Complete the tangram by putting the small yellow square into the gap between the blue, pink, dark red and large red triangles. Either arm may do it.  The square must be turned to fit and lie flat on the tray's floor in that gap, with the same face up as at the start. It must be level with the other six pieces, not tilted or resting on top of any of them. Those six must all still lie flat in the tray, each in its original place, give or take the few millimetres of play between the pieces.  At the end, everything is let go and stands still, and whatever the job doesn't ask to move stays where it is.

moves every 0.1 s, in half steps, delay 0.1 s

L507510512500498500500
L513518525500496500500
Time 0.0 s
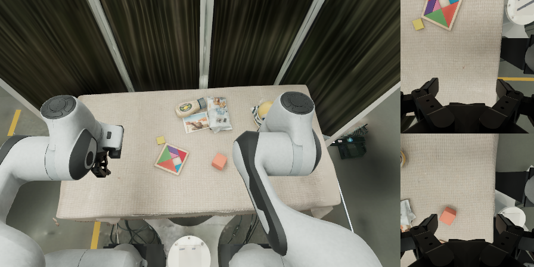C565 R551691316498600497501497400085e554604199 L428689313498600499503499400085e430605197

L526536547500492500500
L537554566500488500500
L550576584498486498500
L558590599496482498500
L563606611496480498500
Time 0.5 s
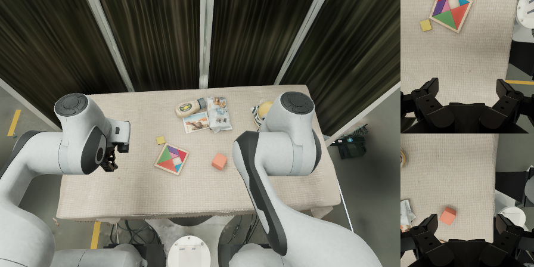C565 R551691316498600497501497400085e554604199 L432697323498600502508502400085e430602208

L567618619494478496500
L571630623494478496500
L570638625494476496500
L569644621496476496500
L565648619496476496500
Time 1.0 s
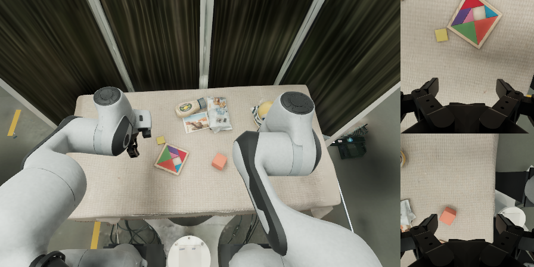C565 R551691316498600497501497400085e554604199 L443717342499600502521502402085e431598238

L557646609496478498500
L550642600498480500500
L542630588498484500500
L539618576500488500500
L529598561500492500500
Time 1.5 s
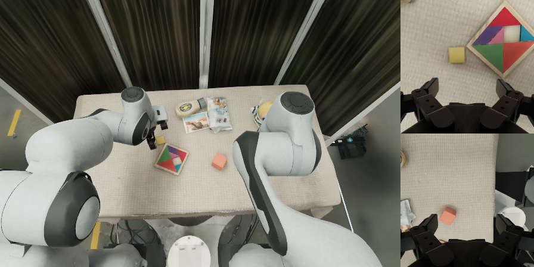C565 R551691316498600497501497400085e554604199 L452741357500600500531500405085e432604267

L522580551
L512554537
L505532526
L501516518
L499508514
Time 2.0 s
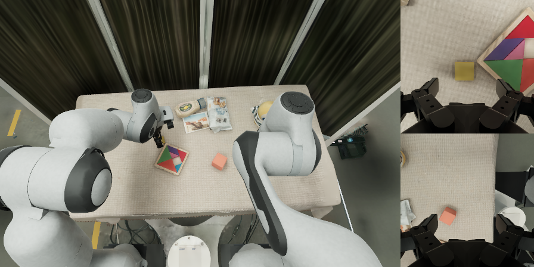C565 R551691316498600497501497400085e554604199 L454750361501600499533499405085e433610278

L499506512
L502508508
L502508506
L500508502
L500504502
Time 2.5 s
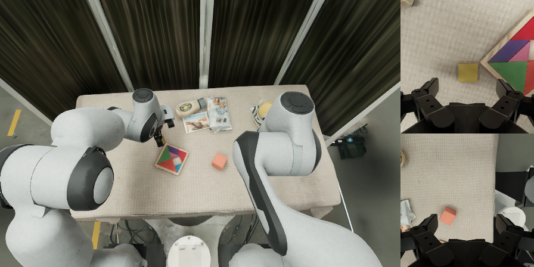C565 R551691316498600497501497400085e554604199 L454751363500600500533500406085e433611279

hold
hold
hold
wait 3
L496508496500500500466
L492518494500500500466
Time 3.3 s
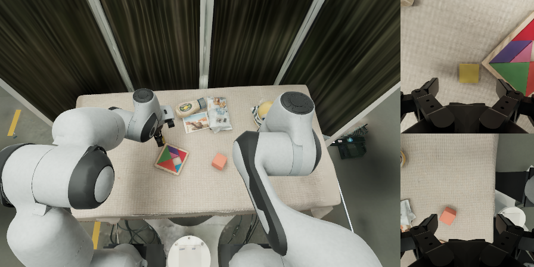C565 R551691316498600497501497400085e554604199 L454751363500600500533500406082e433612280

L490530492500500500469
L490538492500500500478
L492540490500500500487
L496536492500500500495
L498528492
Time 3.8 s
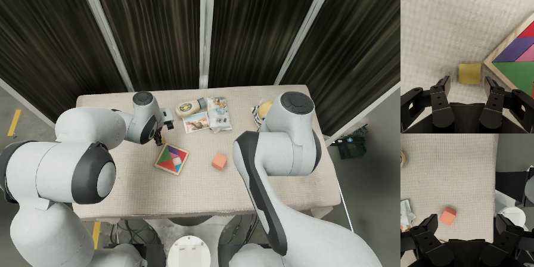C565 R551691316498600497501497400085e554604199 L453756363500600500533500406051e433613282

L500520494
L500512496
L500508496
L498504496
L498504496
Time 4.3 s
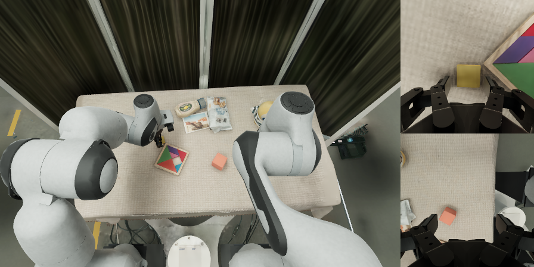C565 R551691316498600497501497400085e554604199 L453759363500600500533500406051e433615284

L498504496
L500504496
L500502496
L500502496
L498500496
L498500496
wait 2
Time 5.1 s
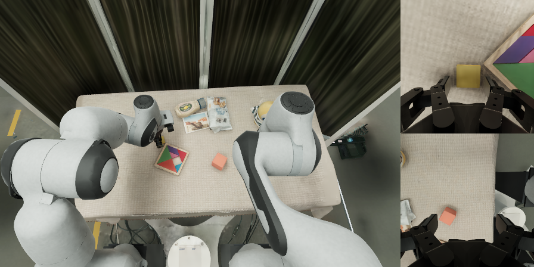C565 R551691316498600497501497400085e554604199 L453759362500600500533500406051e433615284

hold
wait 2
L500498500500500500460
L500498500500500500460
L500498500500500500460
L500498500500500500461
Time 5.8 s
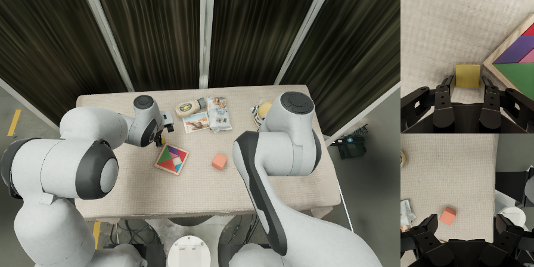C565 R551691316498600497501497400085e554604199 L453759362500600500533501406032e433615284

L500498500500500500468
L500498500500500500467
L500498500500500500467
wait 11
L500486496
L500472496
L513456477494500504490
L526446455490498508490
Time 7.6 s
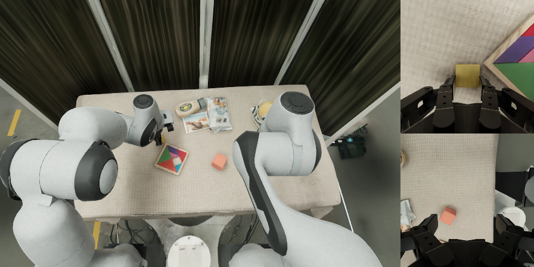C565 R551691316498600497501497400085e554604199 L453757363500600501533501406033e434613282

L547452424481496513490
L562460403475494519490
L569476389471494523490
L569488387471494525490
L561498397473494525490
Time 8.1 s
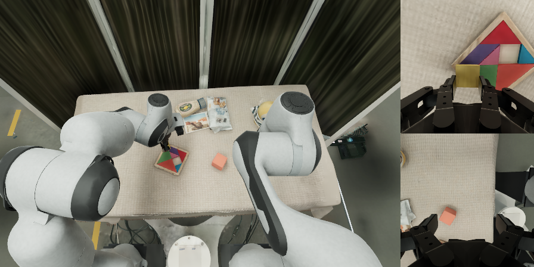C565 R551691316498600497501497400085e554604199 L464750347489599488537492407033e438609275

L552504406475494523490
L539506426481496515490
L531508443490496510490
L518506467494498506490
L505504480494498504490
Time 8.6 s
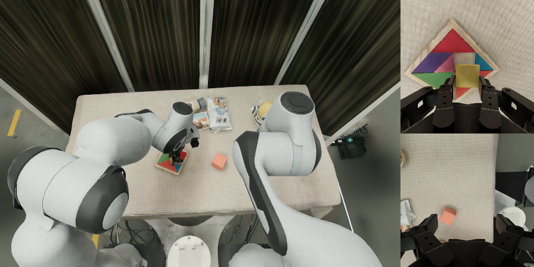C565 R551691316498600497501497400085e554604199 L473751334481596479540488409033e443609273

L500502490
L500500494
L500500494
L500500494
L500500496
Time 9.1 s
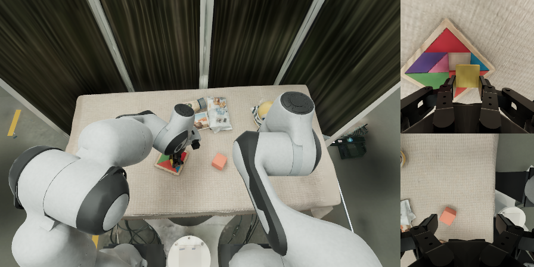C565 R551691316498600497501497400085e554604199 L472752333480595477540487409033e443609273

hold
L504500502
L504500504
L504500504
L502502504
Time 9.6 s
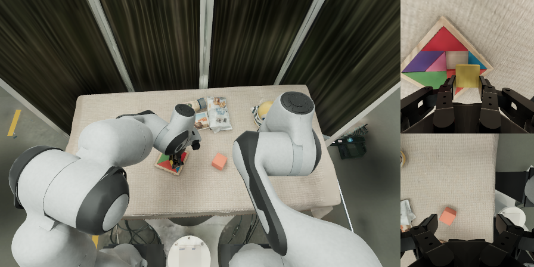C565 R551691316498600497501497400085e554604199 L472751332479595476540486410033e443609273

L502502504
L502504502
L502504500
L502504500
hold
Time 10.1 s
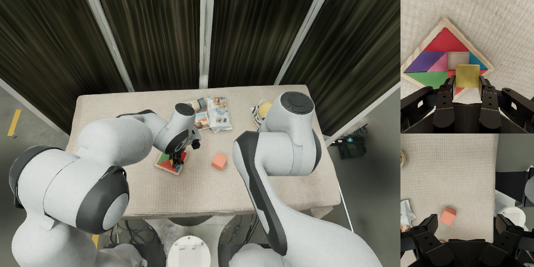C565 R551691316498600497501497400085e554604199 L472751333479595476541486410033e443609274

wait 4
L502504502
L502508506
L504512510
L505514512
L505516512
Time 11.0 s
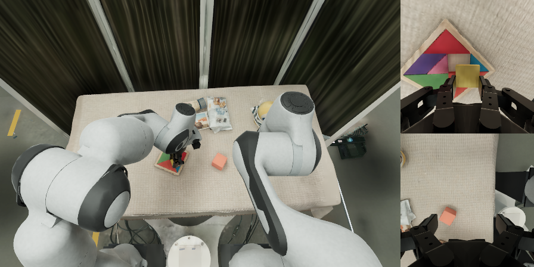C565 R551691316498600497501497400085e554604199 L473752333480595476541486410033e444610275

L503514512
L503512512
L501510512
L502508510
L500508508
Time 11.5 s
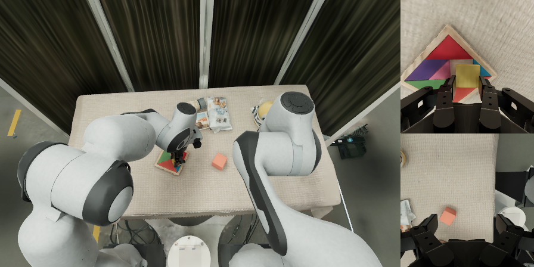C565 R551691316498600497501497400085e554604199 L474754335480595475541485410033e444611277

L498506506
L498504506
L498502506
L498502506
L498502506
L498502504
L498502504
L498502504
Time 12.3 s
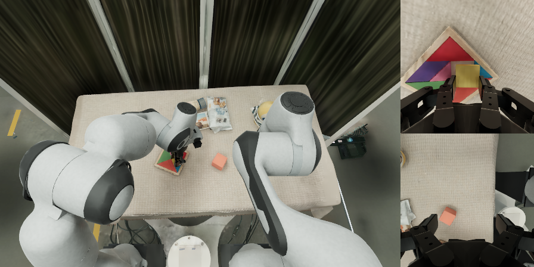C565 R551691316498600497501497400085e554604199 L474755335480595475541485410033e444612278

L498502504
hold
hold
hold
hold
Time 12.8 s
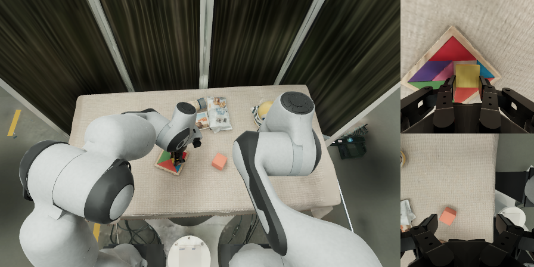C565 R551691316498600497501497400085e554604199 L474755336480595476541486410033e444612278

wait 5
L500500500
L502502504
L502502504
L504502506
L504502508
L506502508
L506502510
L506502510
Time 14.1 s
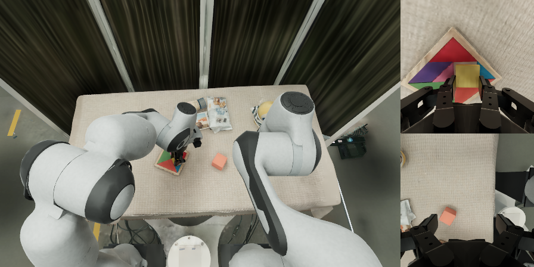C565 R551691316498600497501497400085e554604199 L474755336480595476541486410033e445612278

L504502510
L504502508
L504502508
L504500506
L502500506
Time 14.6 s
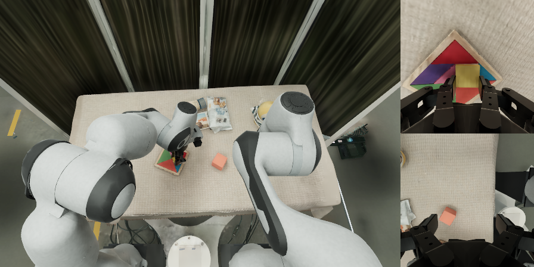C565 R551691316498600497501497400085e554604199 L474755337480595477541486410033e445612279

hold
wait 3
L498498496
L498498496
L498498496
hold
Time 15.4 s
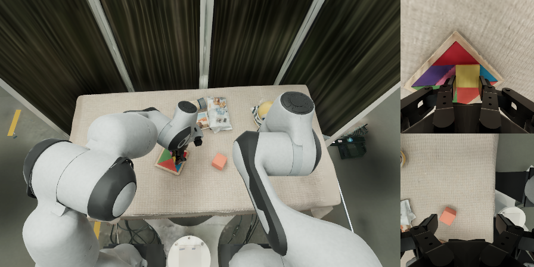C565 R551691316498600497501497400085e554604199 L475756338480595476541486410033e445613279

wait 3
L502498502
L502500502
hold
L502500502
L502500502
L502500504
hold
hold
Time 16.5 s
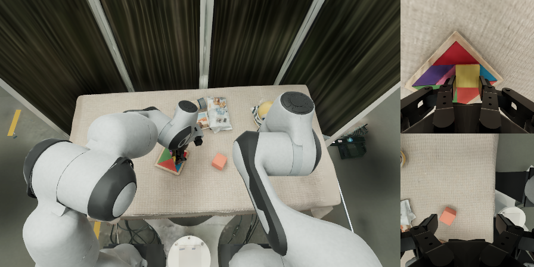C565 R551691316498600497501497400085e554604199 L475755338480595476540486410033e445613279

hold
hold
L500502500500500500520
L500502500500500500520
L500502500500500500520
L500500500502500500515
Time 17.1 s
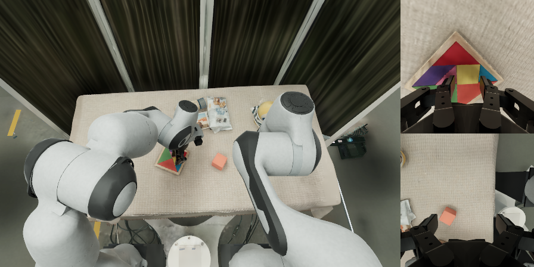C565 R551691316498600497501497400085e554604199 L475755338480595476541486410047e445613279

L500500500502500500506
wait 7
L500494500
L500488500
L498470500
L496452498
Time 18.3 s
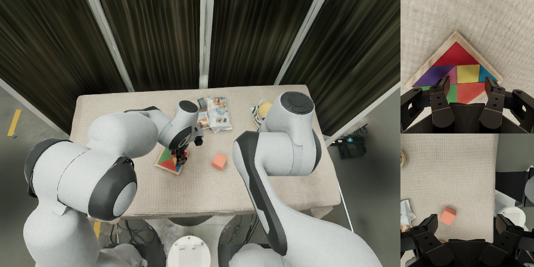C565 R551691316498600497501497400085e554604199 L475755338479595477541487410053e445612278

L492430496
L488414489
L487412483496500500532
L489420479496500498532
L491438476494502496530
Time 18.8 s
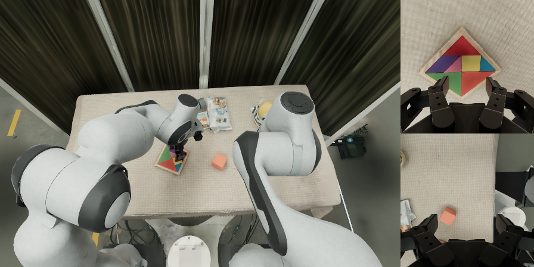C565 R551691316498600497501497400085e554604199 L474743341478595479542490410064e443609273

L493456474492502496521
L493474474492502496513
L495486476492502496500
L497492476492502496500
L497492476492502496500
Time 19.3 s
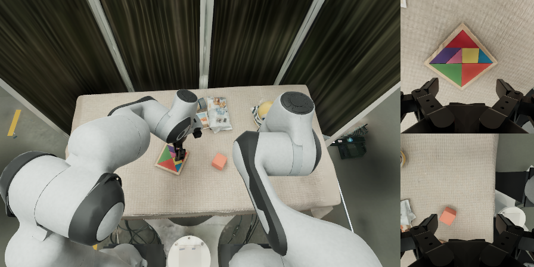C565 R551691316498600497501497400085e554604199 L473739340478595480542490410085e442606269

L497492478492502496500
L499492478492502496500
L499492482494502496500
L497492488
L498494494
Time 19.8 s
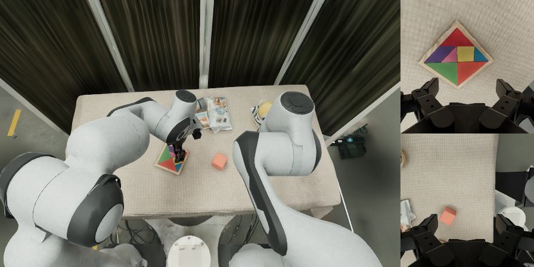C565 R551691316498600497501497400085e554604199 L473738338479595477541487410085e442606268

L498496498
hold
hold
hold
hold
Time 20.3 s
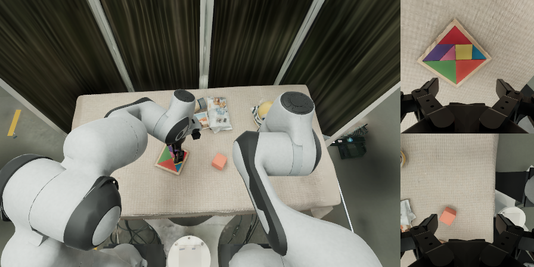C565 R551691316498600497501497400085e554604199 L473738337480595477541487410085e441605268

hold
hold
hold
hold
hold
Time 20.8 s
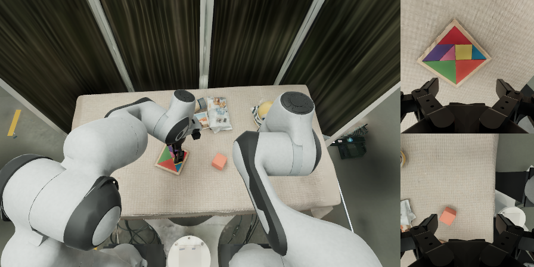C565 R551691316498600497501497400085e554604199 L473738337480595477541487410085e441605268

hold
hold
hold
hold
hold
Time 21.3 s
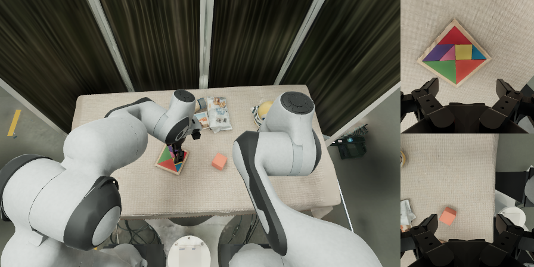C565 R551691316498600497501497400085e554604199 L473738337480595477541487410085e441605268

done
